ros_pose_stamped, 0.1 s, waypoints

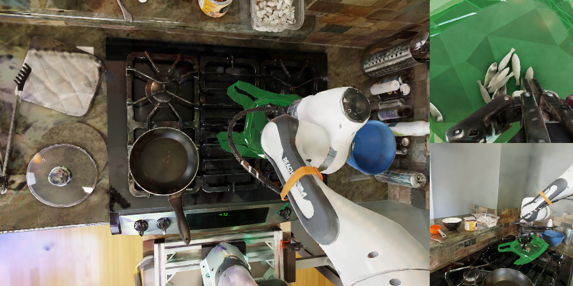R 513 -130 73, -1 0 -100, 61 79 0, 7. Camera 452 209 770, -1 -21 -98, 0 -98 21
pose: {position: {x: 0.5126, y: -0.1295, z: 0.0734}, orientation: {x: -0.320, y: -0.947, z: 0.001, w: 0.004}}
gripper: {position: 0.0065}

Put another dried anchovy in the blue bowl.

pose: {position: {x: 0.5124, y: -0.1298, z: 0.1032}, orientation: {x: -0.322, y: -0.947, z: -0.001, w: 0.001}}
gripper: {position: 0.0000}
